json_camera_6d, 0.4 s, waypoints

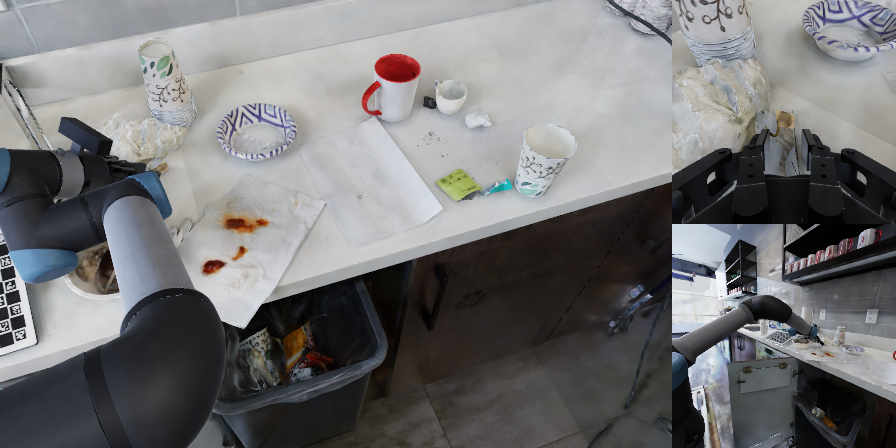R -349 -93 992, 44 -10 89, 81 46 -35, 30. Camera 759, 0 -61 -80
{"arm": {"position": [-0.349, -0.093, 0.992], "rotation": [0.374, -0.883, -0.284, 0.815, 0.459, -0.355], "gripper": 0.030}}

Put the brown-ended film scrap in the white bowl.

{"arm": {"position": [-0.346, -0.091, 1.002], "rotation": [0.374, -0.883, -0.285, 0.815, 0.459, -0.353], "gripper": 0.030}}
